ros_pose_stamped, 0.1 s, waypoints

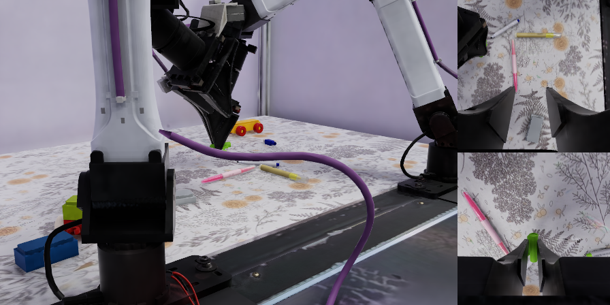R 351 -67 54, 11 39 -91, 94 -34 -3, 14. L 237 14 147, -1 -80 -60, -100 0 1, 42. Camera -381 498 258, 75 -62 -24, -63 -77 0
right_pose: {position: {x: 0.3511, y: -0.0669, z: 0.0536}, orientation: {x: -0.802, y: -0.560, z: -0.161, w: 0.132}}
right_gripper: {position: 0.0137}
left_pose: {position: {x: 0.2374, y: 0.0144, z: 0.1468}, orientation: {x: 0.633, y: -0.630, z: 0.315, w: 0.321}}
left_gripper: {position: 0.0424}

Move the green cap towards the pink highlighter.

right_pose: {position: {x: 0.3471, y: -0.0212, z: 0.0244}, orientation: {x: -0.685, y: -0.684, z: -0.170, w: 0.187}}
right_gripper: {position: 0.0000}
left_pose: {position: {x: 0.2372, y: 0.0145, z: 0.1465}, orientation: {x: 0.637, y: -0.628, z: 0.316, w: 0.318}}
left_gripper: {position: 0.0434}
